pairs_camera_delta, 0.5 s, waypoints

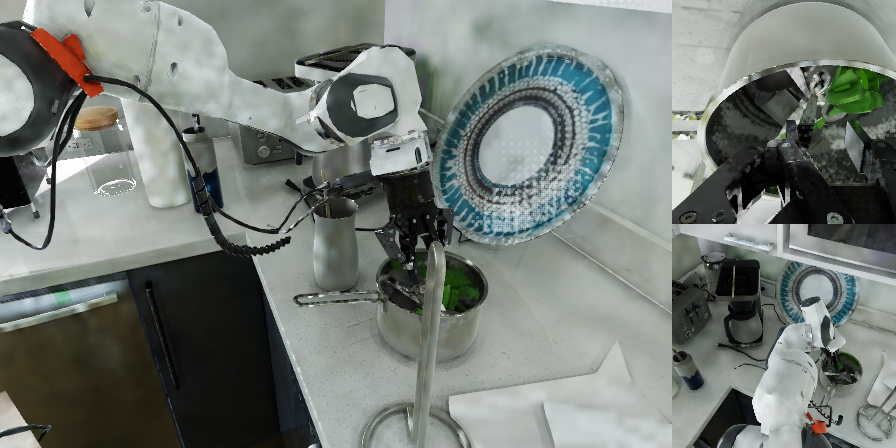R 142 77 717, 22 96 14, 88 -26 41, 40. Camera 545, -2 -85 -52

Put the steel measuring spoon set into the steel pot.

position x=-20 y=-97 z=-14 rotation rx=-1.0 ry=-2.9 rz=-3.6 grip=+1
